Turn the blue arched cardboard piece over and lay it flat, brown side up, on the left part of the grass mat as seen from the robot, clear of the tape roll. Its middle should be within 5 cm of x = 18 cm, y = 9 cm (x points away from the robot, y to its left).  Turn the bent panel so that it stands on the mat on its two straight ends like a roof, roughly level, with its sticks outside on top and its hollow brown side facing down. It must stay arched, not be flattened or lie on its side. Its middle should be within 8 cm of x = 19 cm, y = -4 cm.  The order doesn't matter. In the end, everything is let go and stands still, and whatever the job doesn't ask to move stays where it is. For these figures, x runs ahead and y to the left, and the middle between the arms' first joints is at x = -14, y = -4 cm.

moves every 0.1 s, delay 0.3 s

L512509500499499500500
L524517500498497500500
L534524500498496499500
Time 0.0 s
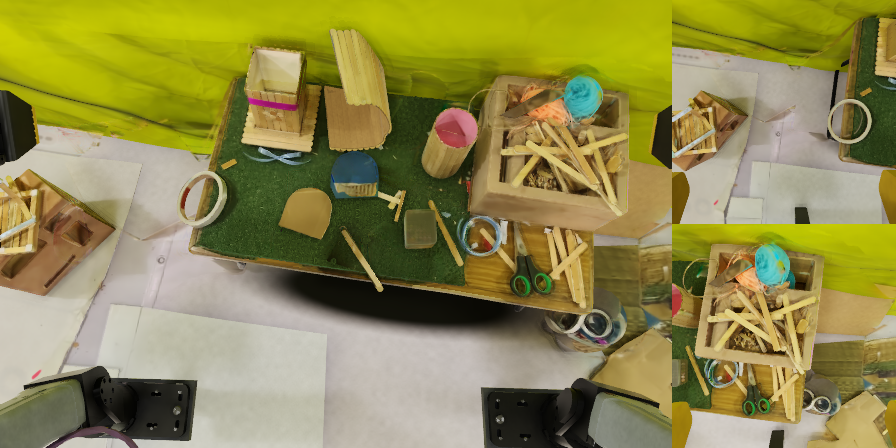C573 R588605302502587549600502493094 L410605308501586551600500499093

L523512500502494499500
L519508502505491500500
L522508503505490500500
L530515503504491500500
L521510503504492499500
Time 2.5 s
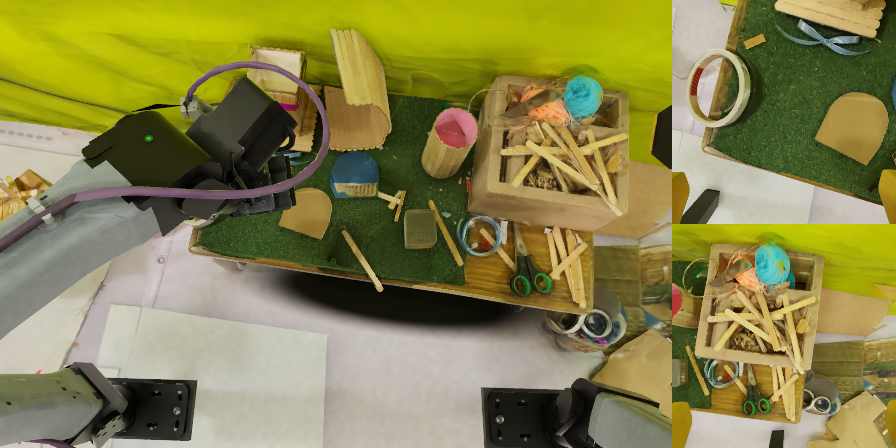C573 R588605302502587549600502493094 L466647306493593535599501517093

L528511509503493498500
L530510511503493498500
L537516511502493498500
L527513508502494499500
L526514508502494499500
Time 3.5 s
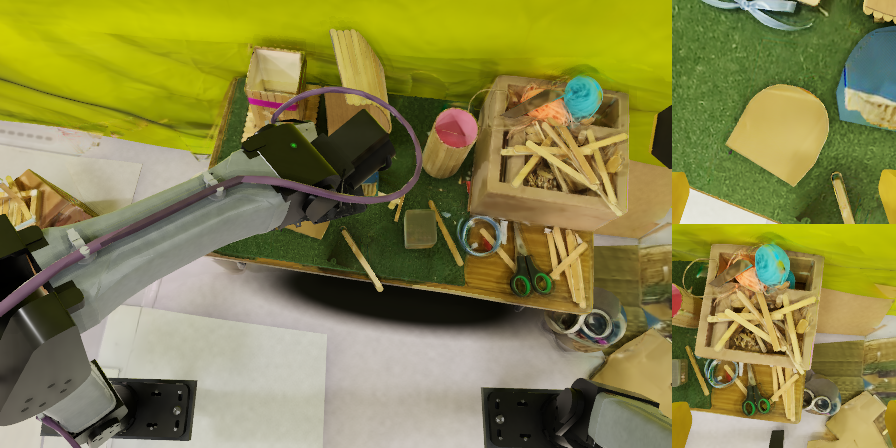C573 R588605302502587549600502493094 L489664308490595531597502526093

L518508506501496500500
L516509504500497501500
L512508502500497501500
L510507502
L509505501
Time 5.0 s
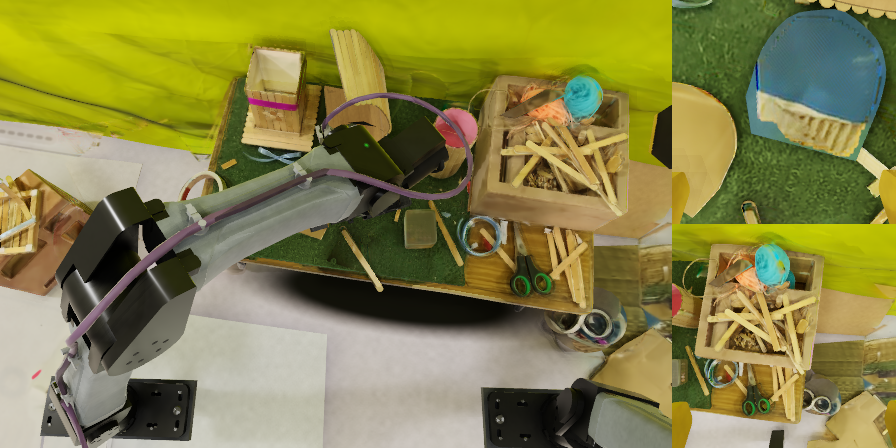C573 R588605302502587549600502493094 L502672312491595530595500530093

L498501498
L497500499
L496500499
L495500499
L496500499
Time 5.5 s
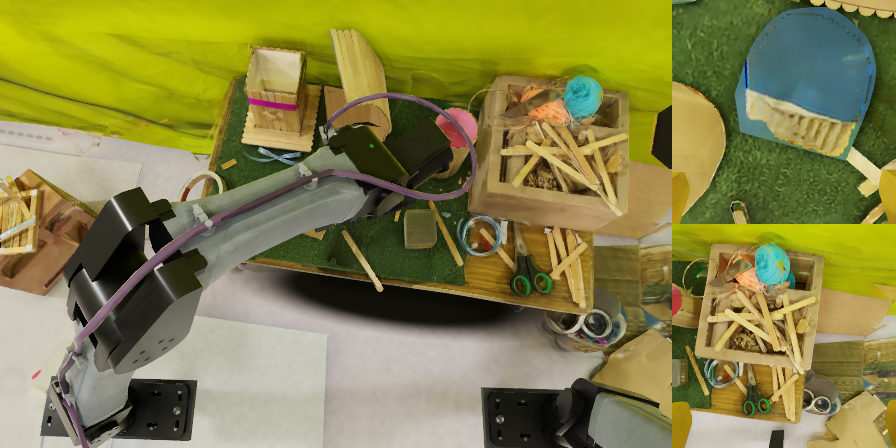C573 R588605302502587549600502493094 L504673312491595530595499531093

L497500500
hold
hold
hold
hold
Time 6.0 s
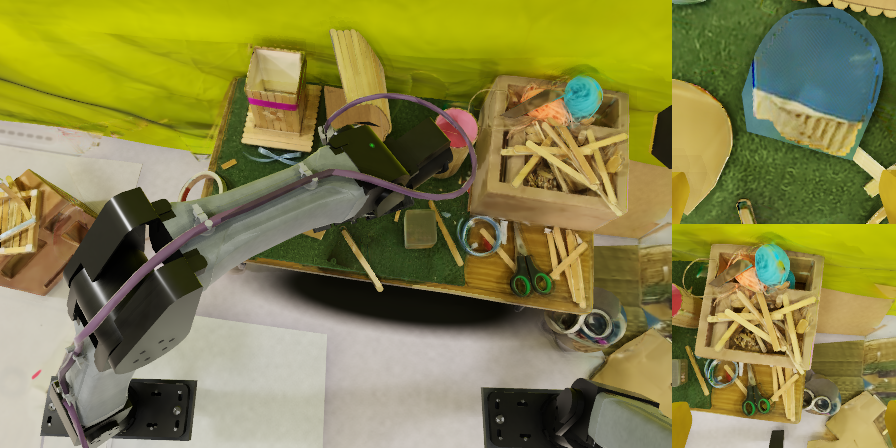C573 R588605302502587549600502493094 L503673312489595530595501531093

L500504497493502497500
L501508495485504494500
L503510498479506492500
L502511504475506491500
L501509514480507493500
L501507515486508496500
L502504512491509497500
L503503509493508498500
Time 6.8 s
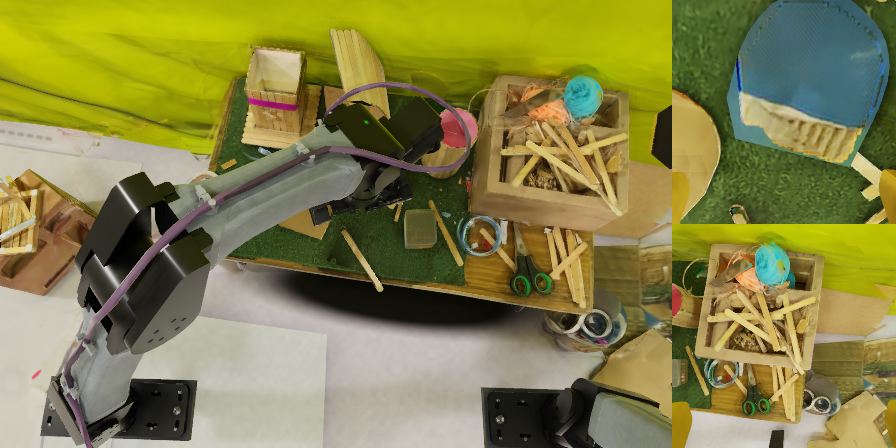C573 R588605302502587549600502493094 L503676315496599514596500530093

L501502508494507498500
L500503509495506498500
L498503505496504499500
L498505502496504498500
L499508499496503498500
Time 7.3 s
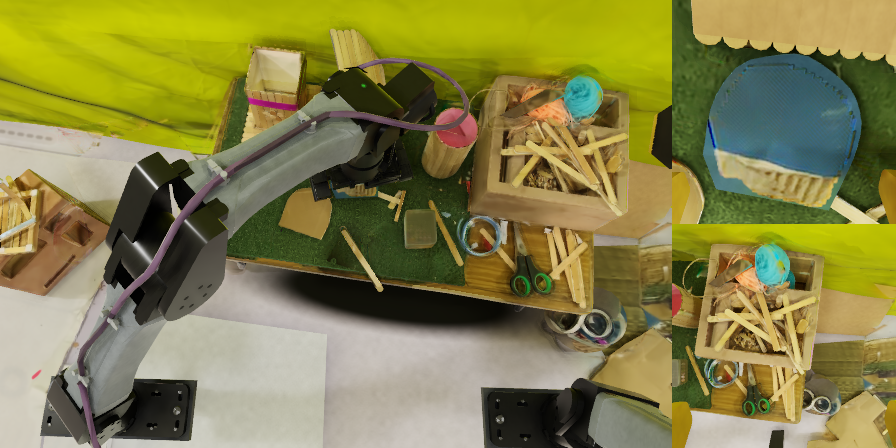C573 R588605302502587549600502493094 L505677321497599510597501524093

L500510499496503498500
L500513500496502498500
L500513500496502498500
L500510500497502497500
L501507501497502497500
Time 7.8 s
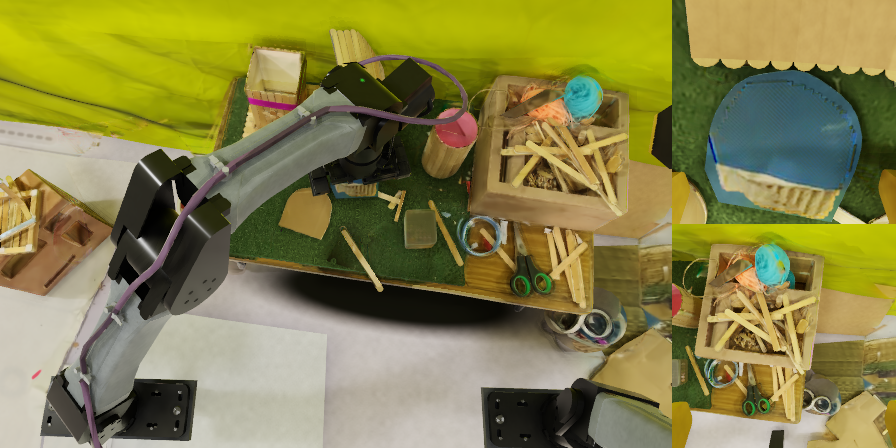C573 R588605302502587549600502493094 L504678321496600509598502522093

L501506501498501497500
L501506501498501497500
L501506501498501496500
L501505501498501497500
L500505500
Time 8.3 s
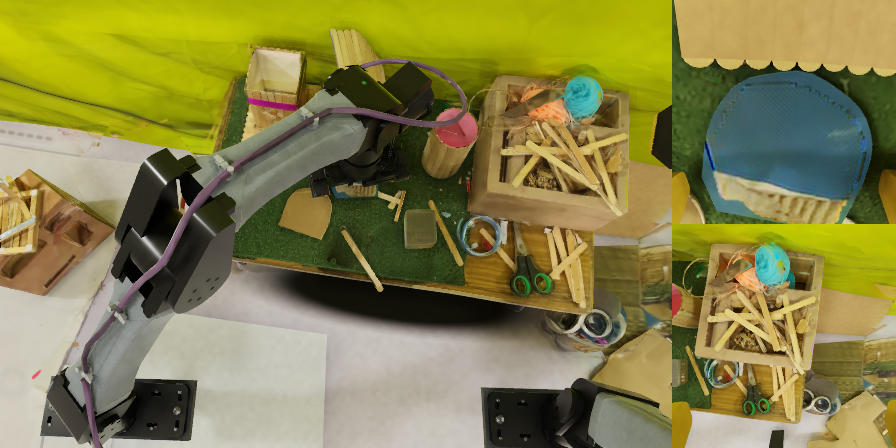C573 R588605302502587549600502493094 L504679321496600508598502522093

L499504499
L499504499
L499504499
L499504499
L499504499
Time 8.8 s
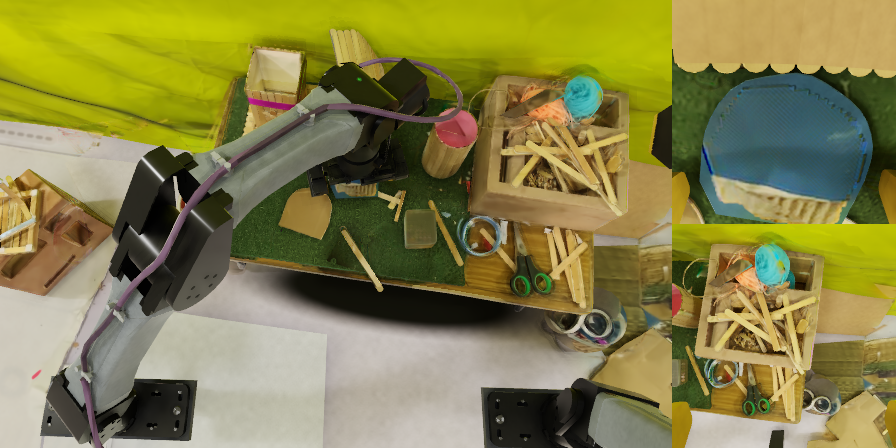C573 R588605302502587549600502493094 L504679321498600506598501521093

L499504499
L499504499
L499504499
L499504499
L499504499500501500467
L499504499500500500467
L499504499500500500483
L500504499500500500483
L500504499500500500483
L500499495
L499494491
L499492480500499500490
L500491473501498500490
L499490469501497501490
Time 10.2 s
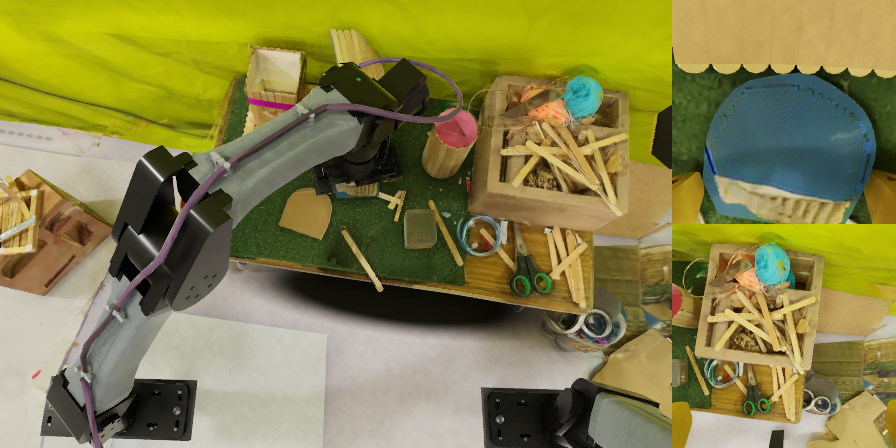C573 R588605302502587549600502493094 L504679321499600506598500521078

L503489471501496500490
L504488476502496500490
L502481477509497502490
L501475477517497503490
L501475482515498503490
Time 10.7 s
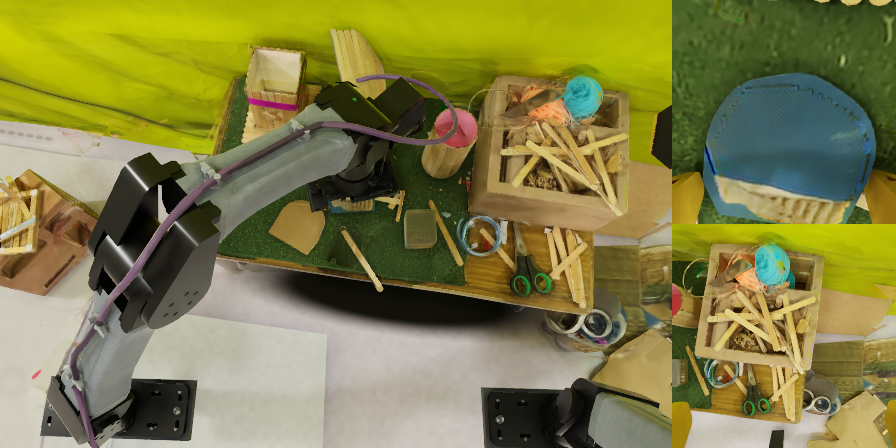C573 R588605302502587549600502493094 L502679314498600506597501522078

L504476493513498501490
L505477506510497498490
L502478509508496497490
L502478507507496497490
L502479506507496497490
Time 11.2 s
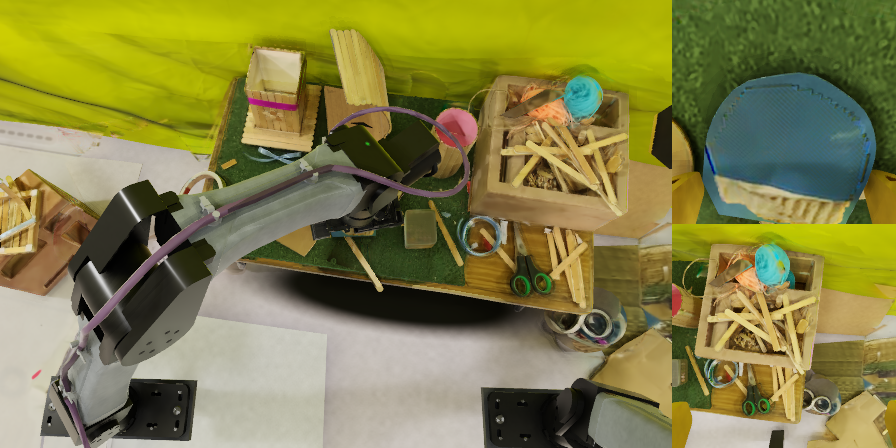C573 R588605302502587549600502493094 L502678306493599514598504520078

L502480505506497497490
L502485503504498498490
L501494501
hold
L501502499
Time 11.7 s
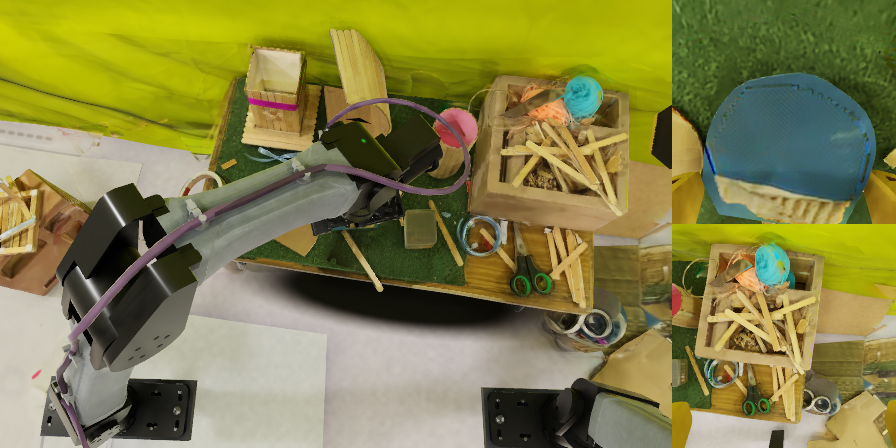C573 R588605302502587549600502493094 L502673308495598520597500524078

L501502499
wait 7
R489504510502500506500 L500495498504504496490
R477507519504499513500 L499489497509507493490
R475508522504499514500 L498488496510507492490
R467508526505498518500 L502478499514510488490
R463508529506498521500 L508473502518512485490
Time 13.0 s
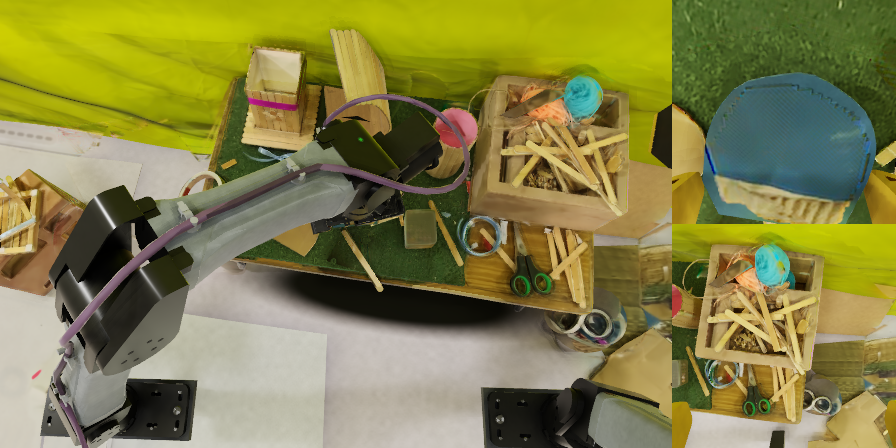C573 R587606303500587549600504493094 L501674307496598521597499524078

R467506524505499519500 L508477502516511487490
R464505524505498521500 L509476503517512486490
R460504525505498523500 L510475504519512485490
R464503521504498520500 L508479502516511488490
R461504520502497522500 L510474502518511486490
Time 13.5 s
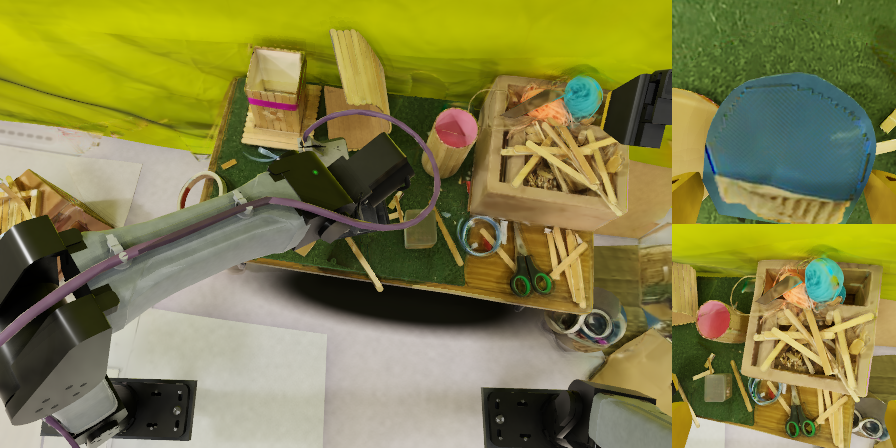C573 R576610311483583552597523495094 L499668305509594533598485514078

R457503519502496524500 L512471503520513484490
R464502515501496520500 L508477502516511487490
R460502513500495521500 L510473503518512485490
R457501512500495523500 L512469503520513483490
R464501508500496519500 L509475501516511486490
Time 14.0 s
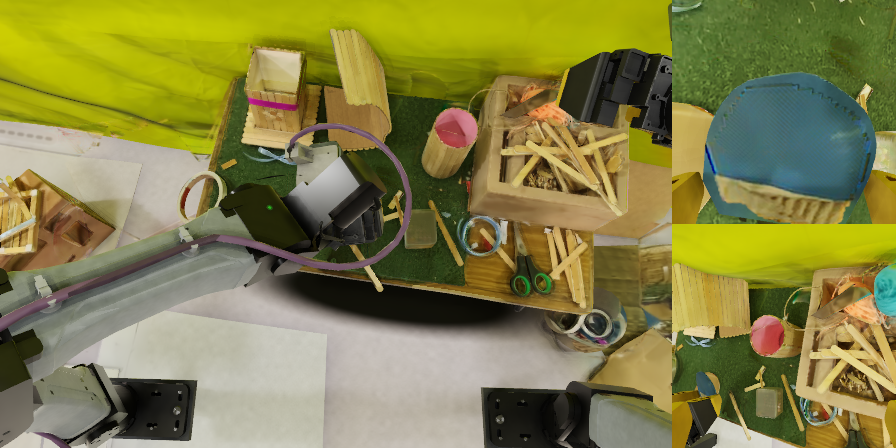C573 R563613317463576552589545498094 L498663303525586544596473500078

R461501506498494521500 L511470501518512484490
R458500506497494523500 L513466501520513482490
R450502503495491526500 L510466497521515480490
R448503499493490527500 L511461497523516479490
R449500495492489527500 L513457498524517477490
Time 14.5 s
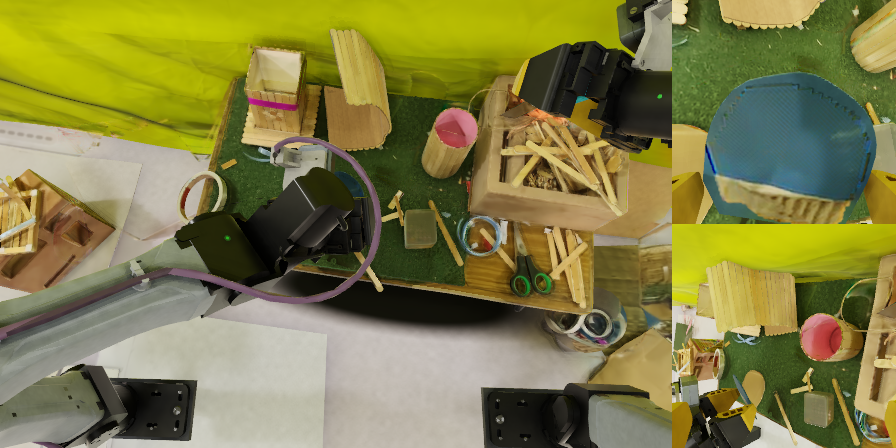C573 R551615319445567549578563501093 L497658303539574554591462485078

R451498492492489527500 L513454499525518477490
R452497488490488526500 L511453499526517477490
R454497485489487525500 L510450498526517476490
R456496481488486524500 L509449496527518476490
R459497478487485523500 L508447495527518476490
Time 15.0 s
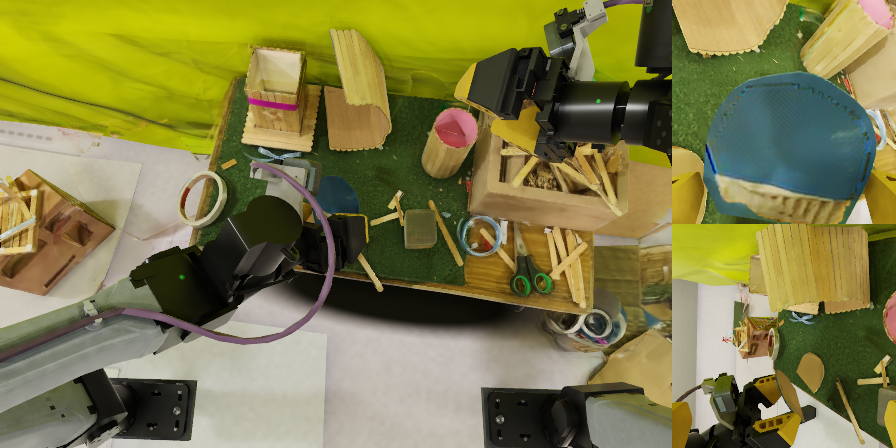C573 R533619317423554535557582499093 L498651301560555559580452463078

R462497475487484522500 L507446493528518476490
R465497472486483521500 L506444490529518475490
R468496469485482520500 L505443488530518475490
R472496469486482518500 L503446488529517477490
R479495475489486514500 L503455488524515481490
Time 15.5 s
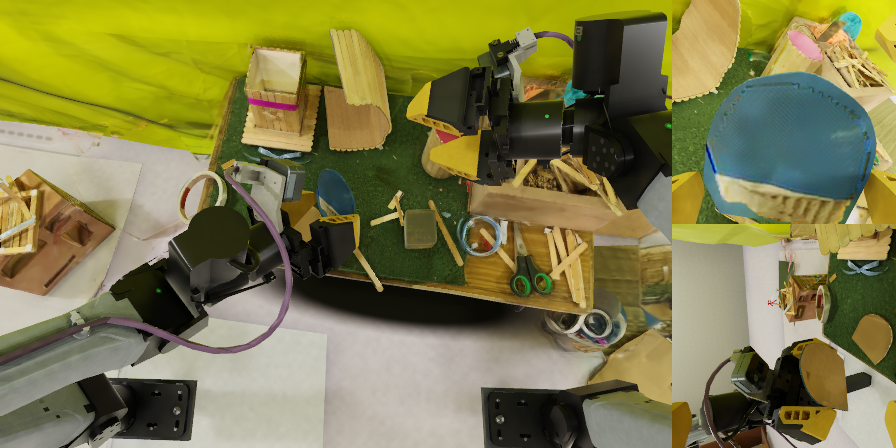C573 R518621309408537515536593492093 L499643300577529556562447442078

R482495480492488511500 L502463488521513485490
R483495484494490509500 L501468487518511487490
R483497485494491507500 L499474488516509489490
R485500486494493506500 L497478488515508491490
R488500488495494505500 L497481489513507492490
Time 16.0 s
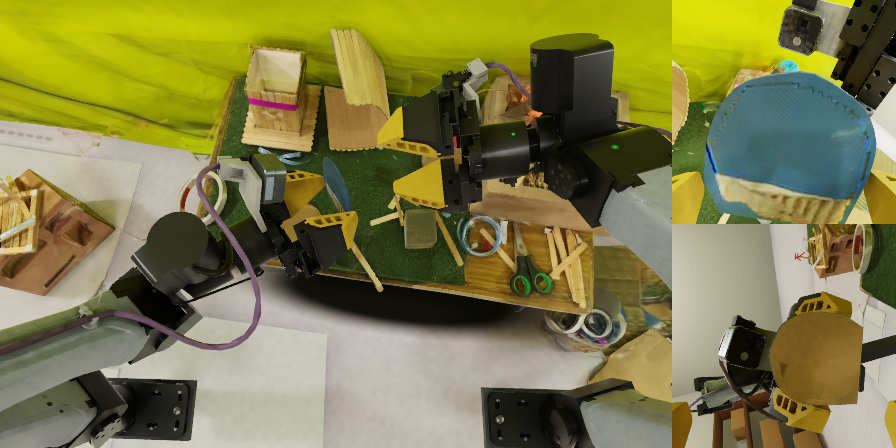C573 R510620302403525499525596485093 L500632300587503549544449426078

R490500490496494505500 L496483490513506493490
R490498490497494505500 L496484490512506494490
R490499490497494505500 L496486490511505494490
R491501489496494504500 L496486490511505494490
R493500491497495503500 L496489491510504495490
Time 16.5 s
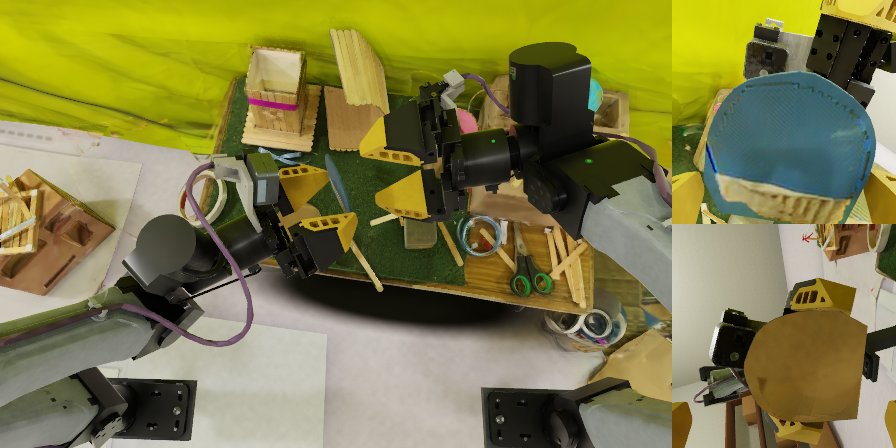C573 R505621299402521494522596482093 L501628299589495545537452421078

R496500493498495503500 L496490491509504496490
R497500494498496502500 L495491491508503497490
R498501494498496502500 L495492492508503497490
R498501494498496502500 L495493492507503497490
R498501494498496502500 L496492493507502497490
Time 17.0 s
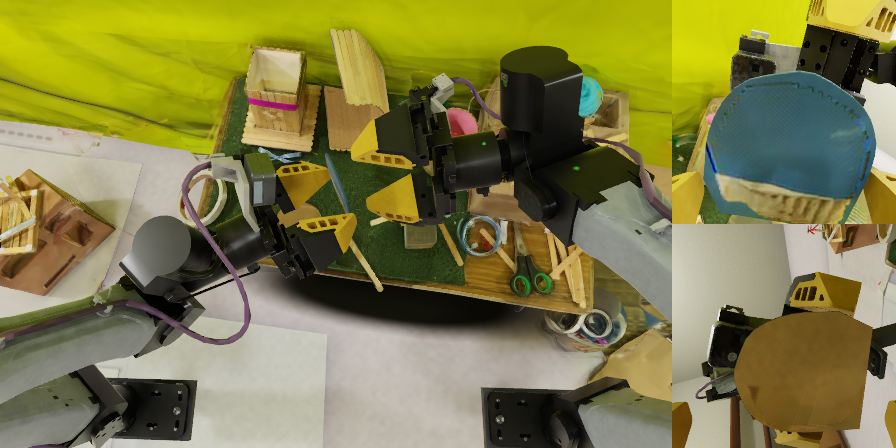C573 R503620298402519492520596481093 L501626298590491543534453418078

R498501494499496502500 L498491495506502497490
R499501496 L499492497505501498490
R499500497 L500495499503500499490
hold
hold
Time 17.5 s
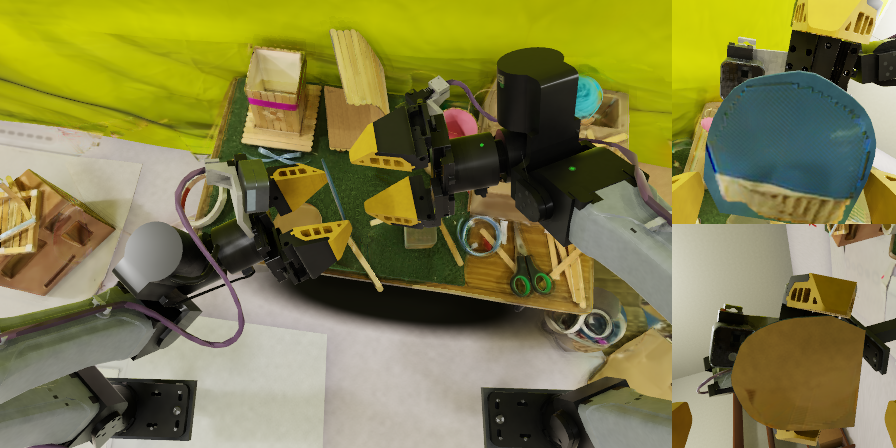C573 R503621297402517488519596480093 L500625296591487539531457415078

hold
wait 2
R494501499499502500500
R489502497499503500500
R487501497499504500500
R488497502501506500500
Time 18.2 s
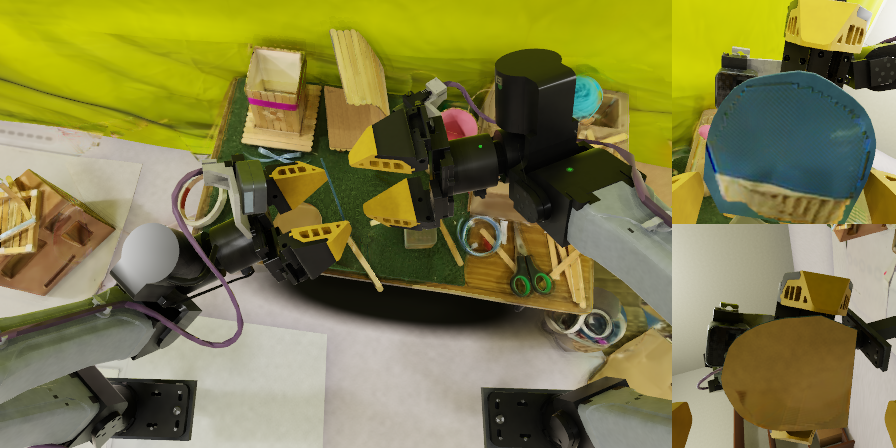C573 R502621296402517487519596480093 L500624296591485539530458414078

R490494506503507500500
R491494507503507500500
R491495506503507500500
R491496505503507500500
R491496503503506500500
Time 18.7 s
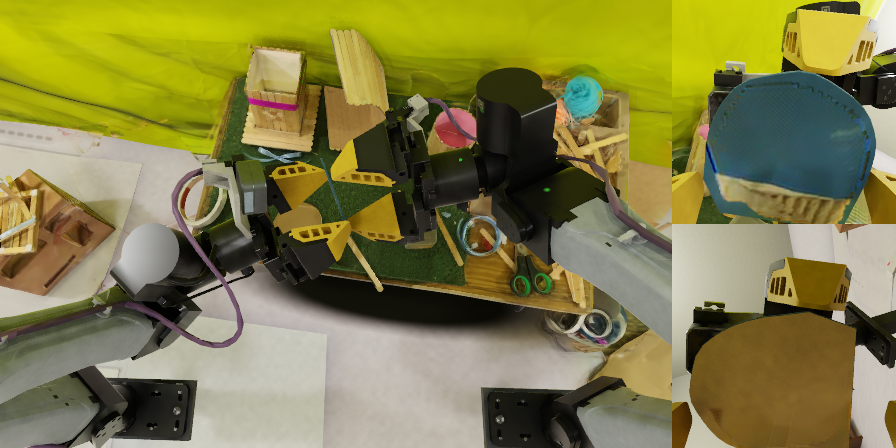C573 R497623293402516486519595476093 L500624296591485539531458414078

R493496502503505500500
R497496504503505500500
R500495507503505500500
R501495507503505500500
R501495507503505500500
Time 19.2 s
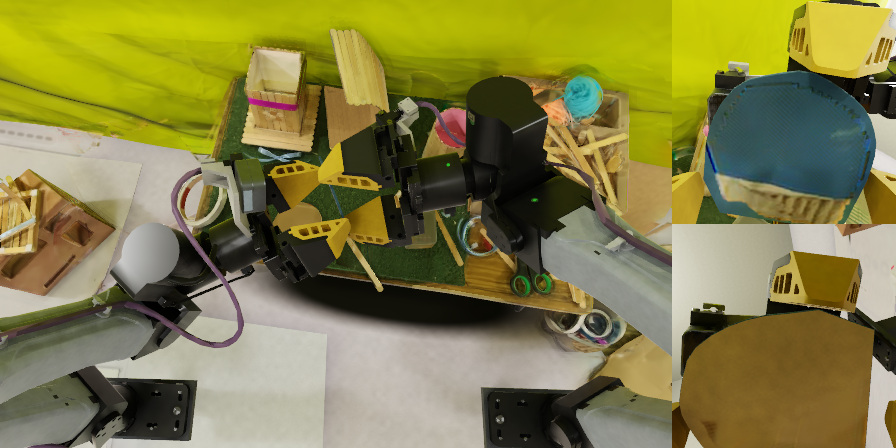C573 R495623292402516488518595476093 L499625297590486541532458415078

R501495506503504500500
R501495504502503500500
R501495502
R501495501
R501497500
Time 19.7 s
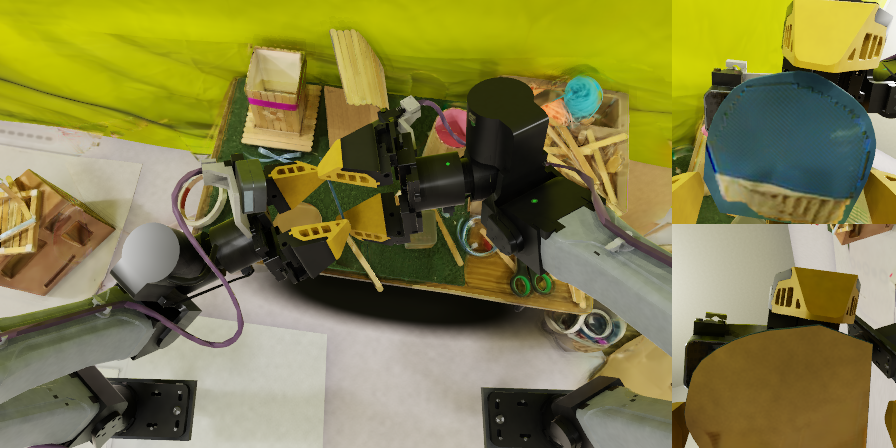C573 R495623294402517492518595476093 L499625297591486540531458415078

hold
hold
hold
R500499500500499500469
R500499500500499500469
R500499500500499500483
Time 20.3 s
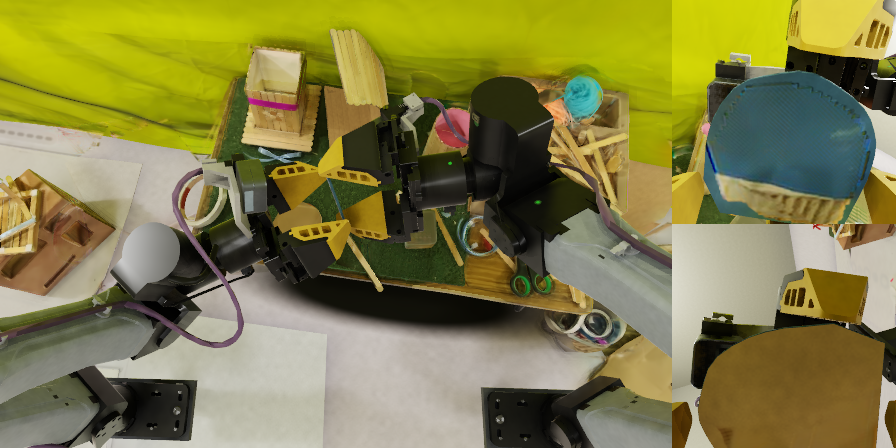C573 R495622294402516493518596477093 L499625297591486540531458415078

R499499499500499500483
R499499499500499500483
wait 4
L500499500500500499516
L500499500500500499516
L500499500500500499513
hold
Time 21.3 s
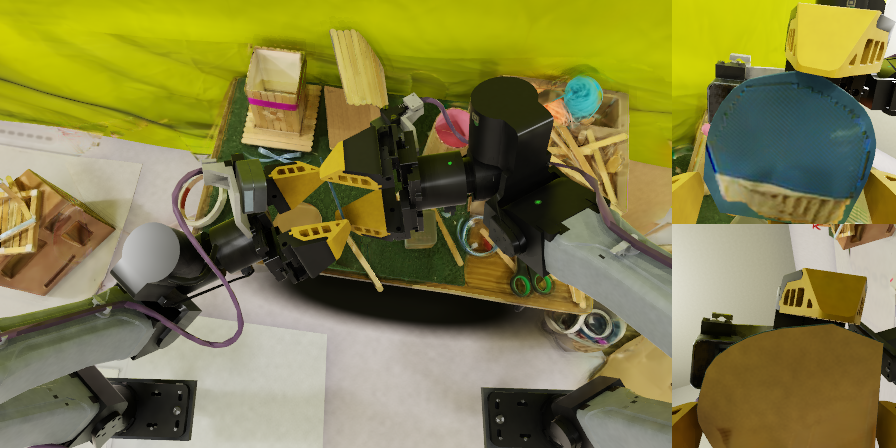C573 R495622294402517493518596477080 L499625297591486540531458415080

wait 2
R504504509505500496490 L486501496500500501500
R507506518511501493490 L472502492500500502500
R497513524516500489490 L461503489500500505500
R485526526518500485490 L457503489499499508500
R477539523518499481490 L462505492498500513500
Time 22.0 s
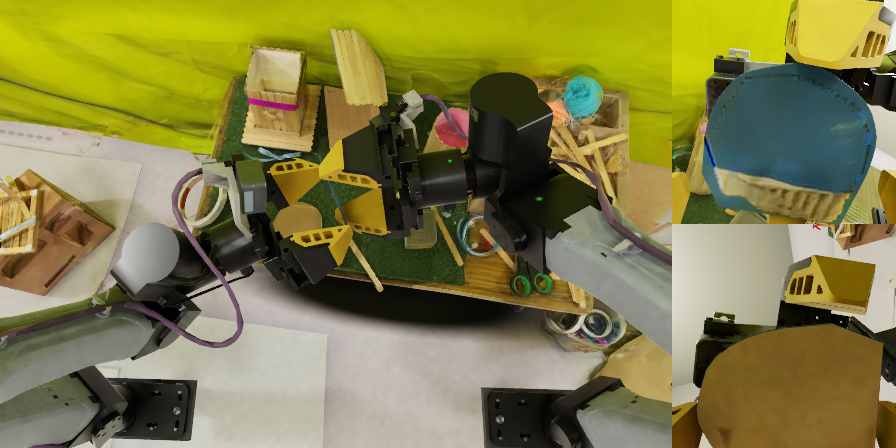C573 R495620296402518493519597483080 L497625296591486540531458415092

R475544519518499478490 L465512495496501518500
R478543515519497478490 L467519499493501521500
R481542514520496478490 L470520500492501522500
R485543512520495477490 L471515500493502522500
R486544509519493477490 L471512498494502521500
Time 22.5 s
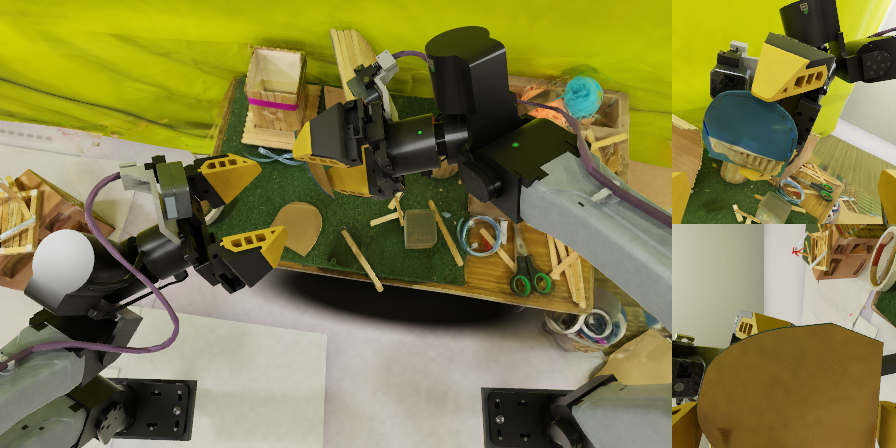C573 R487625304406535496535593508080 L479620296589493545540465415092

R489544507518491477490 L470512497494502521500
R490544505518490477490 L469512494494503521500
R493544503517488477490 L469510493494503520500
R495543500516487477490 L469508491494503519500
R497541499516486477490 L470509490494504518500
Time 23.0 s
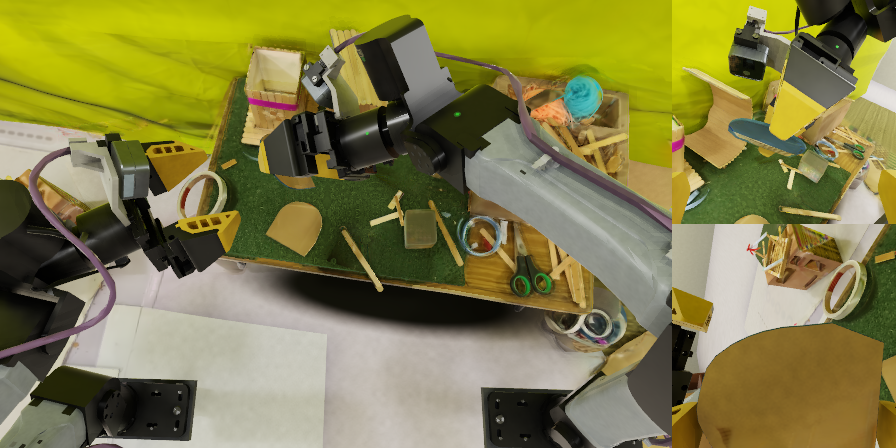C573 R480634308417555498551579535080 L465620300586515549551474418092

R498541497515485477490 L470511489493504518500
R500541496514484477490 L470510489493504517500
R502541495514483477490 L471509487494504517500
R505540494513482477490 L471506486495504516500
R506539493512482477490 L472503486495504516500
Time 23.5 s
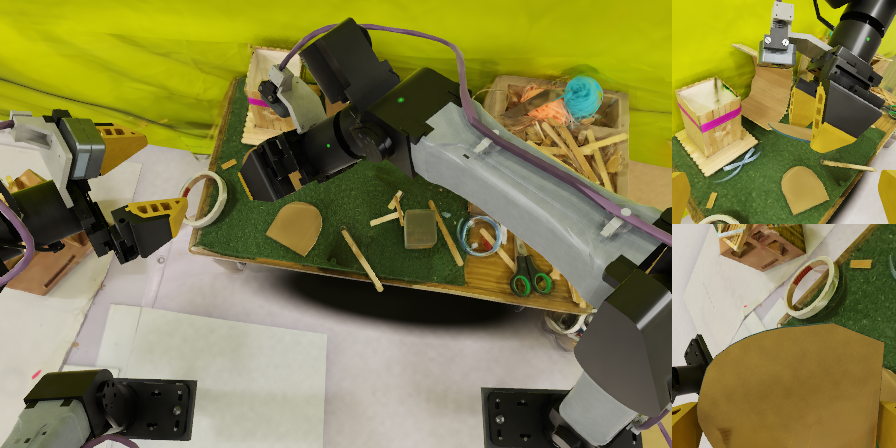C573 R475643308431572497557557560080 L450619303578536552559486421092

R507537493511481477490 L471503488495503516500
R508537492511480477490 L470504488494502517500
R505540499511480477490 L481506486494502512500
R502543506512481477490 L492507485494503507500
R498547517513484478490 L501507485494503502500
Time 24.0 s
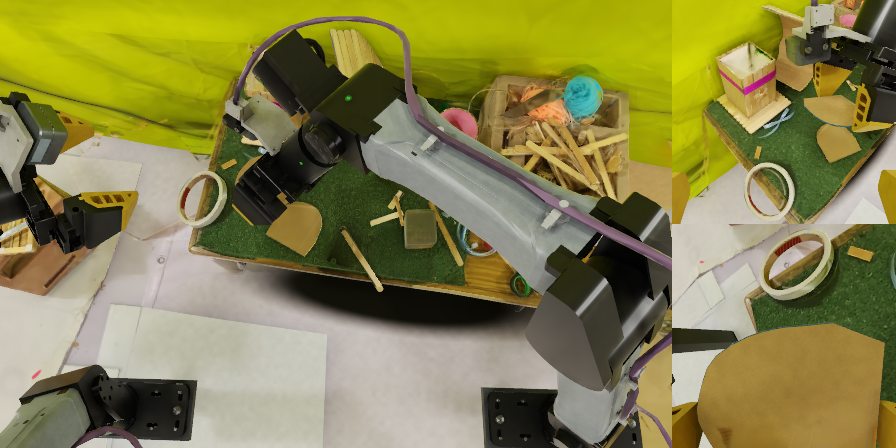C573 R473650306448585496549534580080 L436617305568552552562499421092

R497549522513487479490 L502504488495502500500
R497546523512490481490 L502502490495501499500
R502536515508493484490 L501502491496501499500
R506536508505496487490 L501501492496500499500
R508536503503497489490 L501501494497500499500
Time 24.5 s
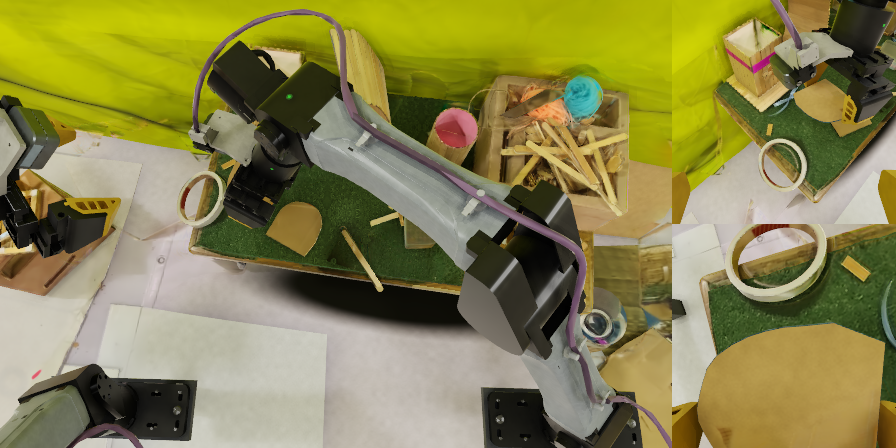C573 R468661313463593503536511593080 L433619303565557551560502420092

R507538503502498490490 L501500496
R505542502501498490490 L501500498
R504542502501499491490
R502537502502499492490
R501532503503499494490
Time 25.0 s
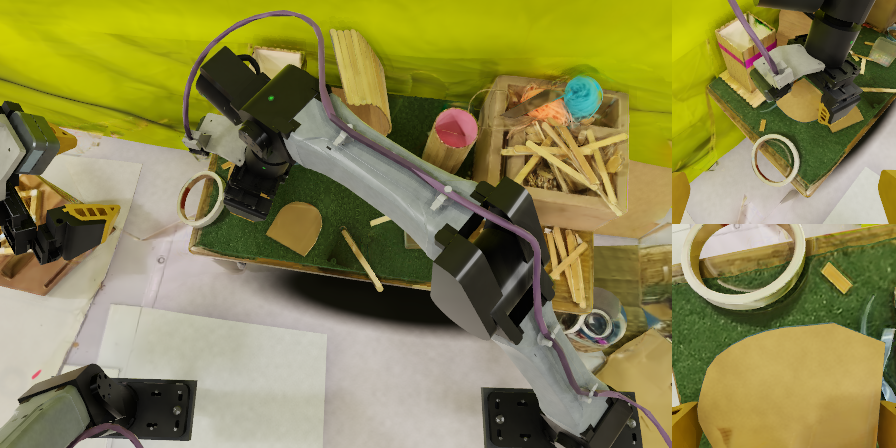C573 R468666316469595506532505595080 L434619301565558548560499420092

R501531503503499494490
R502533502502500494490
R503536501501500493490
R505535500500500493490
R505533499500500493490
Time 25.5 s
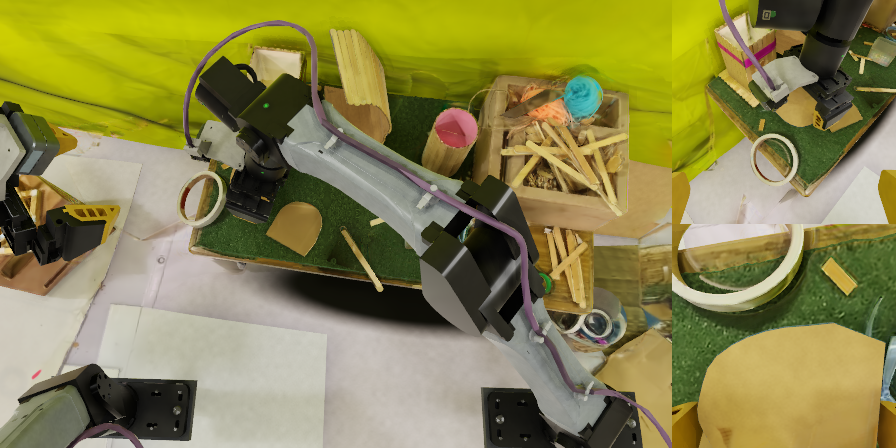C573 R467669317470595508531502595080 L434619301565558548560499420092

R505529499500500493490
R505528499500500493490
R505527498500500493490
R505526498500501494490
R504521499500501495490
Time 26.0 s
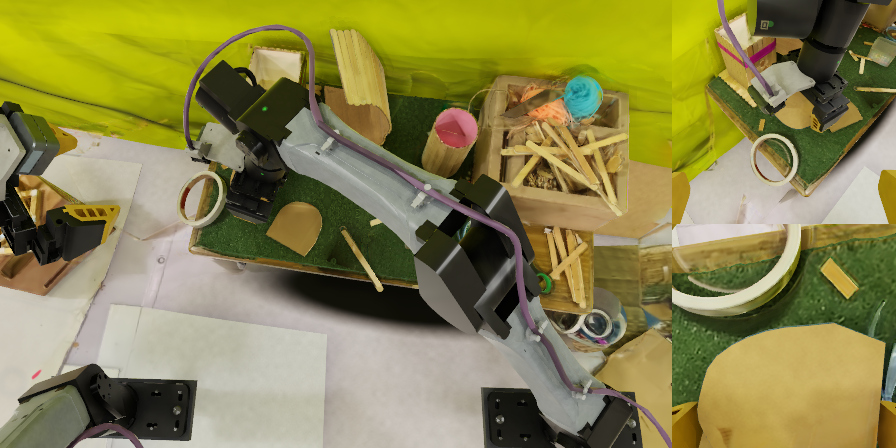C573 R467672318471595508530501595080 L434619301565558548560499420092

R504514499500501497490
R502507501
R502502500
hold
hold
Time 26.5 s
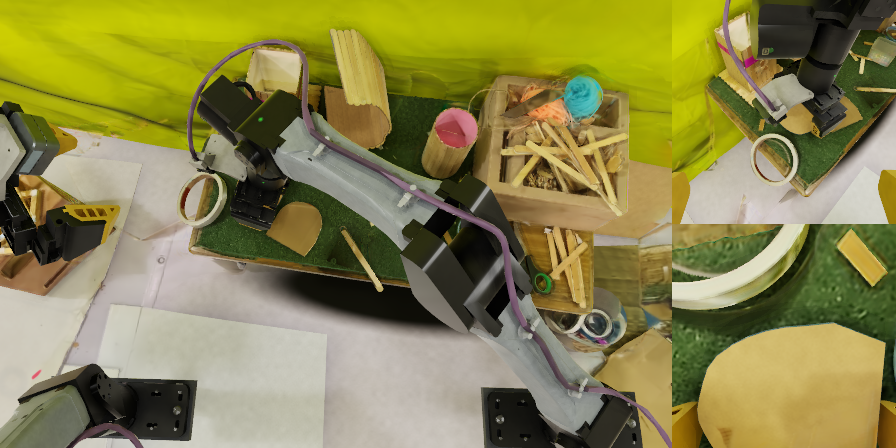C573 R468678317476597507530500595080 L434619301565558548560499420092

hold
hold
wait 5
R501498500500500499514
R501498500500500499511
R502479498500503499508
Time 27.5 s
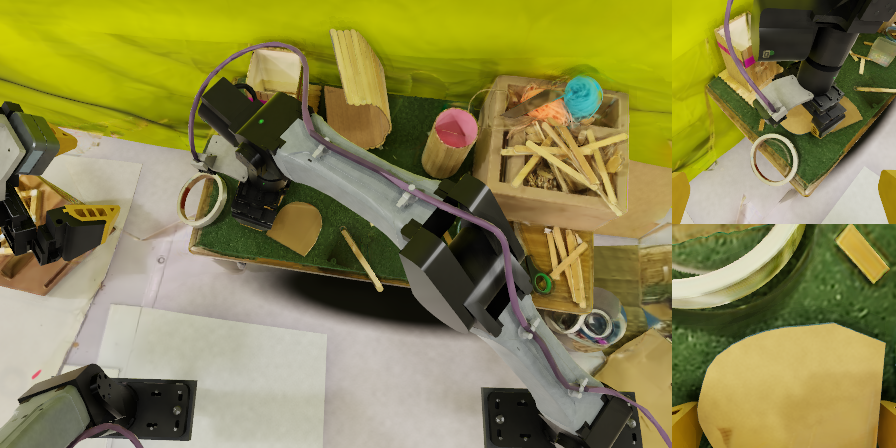C573 R468679317476597508530500595080 L434619301565558548560499420092

R504460497499506500500
R504461494500513500500
R502465492501519501500
R503474489501523501500
R503479488501525501500
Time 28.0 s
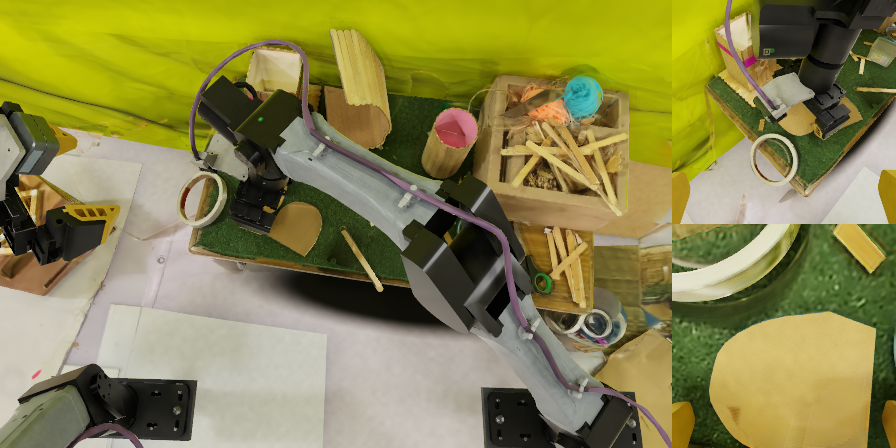C573 R469676317477597508535501594091 L434619301565558548560499420092

R502482490502527502500
R500481494504528503500
R498480497505528504500
R495478499506528505500
R495478499506528505500
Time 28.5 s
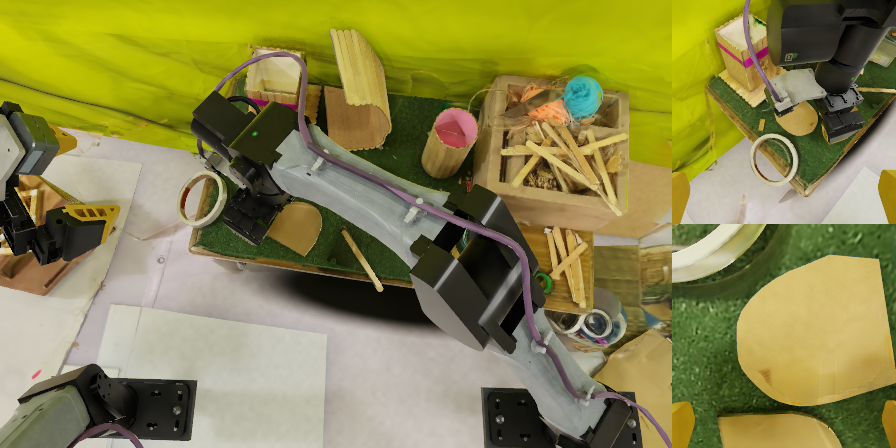C573 R472675310486598510561501579091 L434619301565558548560499420092

R497479498506528505500
R498480497506529505500
R498480497506529505500
R497480497506529505500
R498480497506529504500
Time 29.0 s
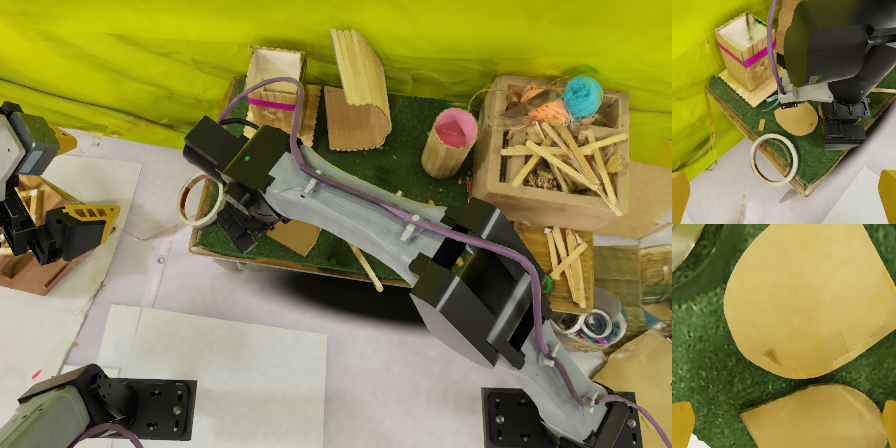C573 R473675305492598516583498555091 L434619301565558548560499420092

R500481496505528504500
R502481495505528503500
R503482494504528502500
R505482493504529501500
R507482491503529501500
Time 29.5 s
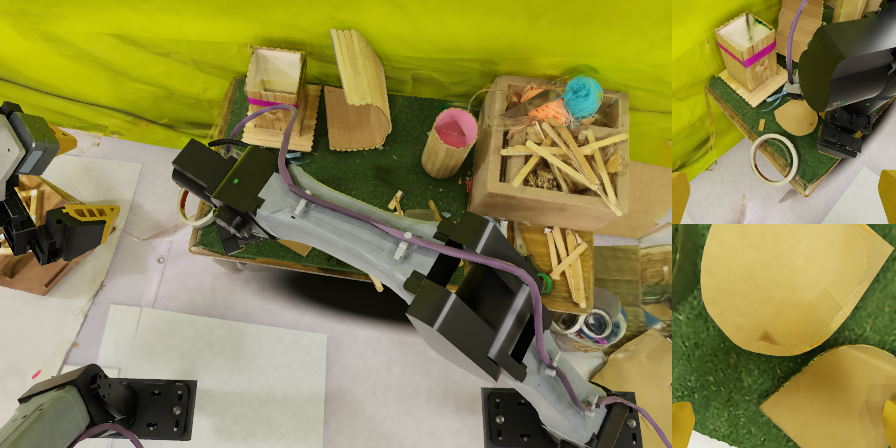C573 R473675302497598520597498524091 L434619301565558548560499420092

R507483492503529500500
R507483492503529500500
R506483492503528500500
R506485493503526499500
R506487493503525499500
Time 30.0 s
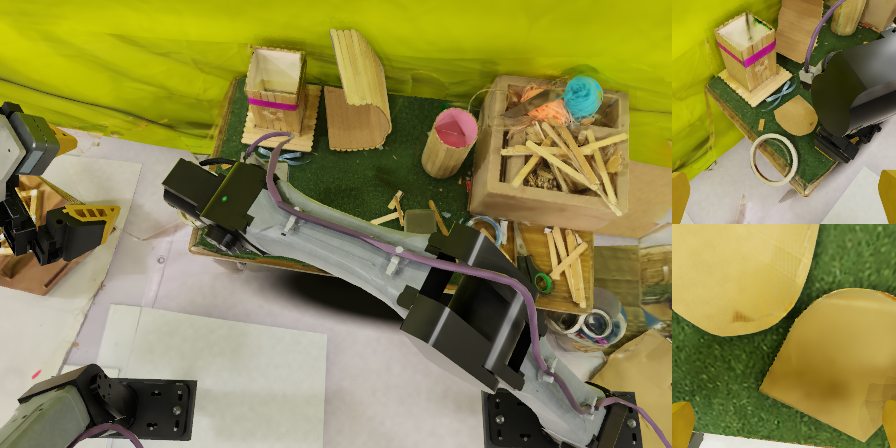C573 R474675298504598521599499490091 L434619301565558548560499420092

R506490495502521498500
R508494494502520497500
R508495493501520496500
R508498493501518496500
R507499496501512496500
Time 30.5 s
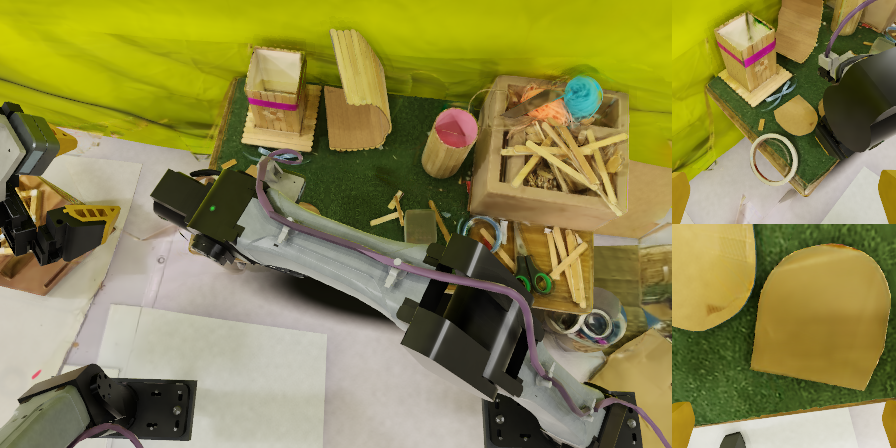C573 R474672295507598521592501462091 L434619301565558548560499420092

R508501498501507495500
R507501500501504495500
R507501500500502495500
R507501500500500494500
R506501500500500494500
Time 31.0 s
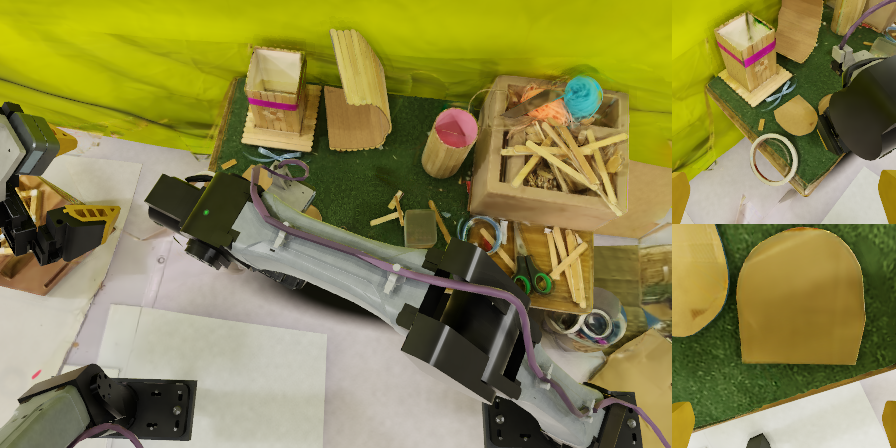C573 R475671293509598520585502448091 L434619301565558548560499420092

R505501500500500495500
R504500499500500497500
R503499499
hold
hold
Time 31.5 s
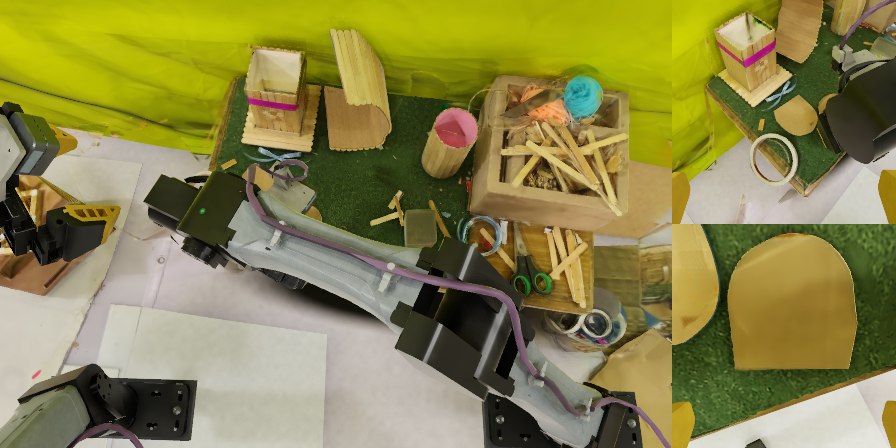C573 R476672293514597519585499447091 L434619301565558548560499420092

hold
hold
R497509499498501502460
R496520497495502504460
R496524497495502504469
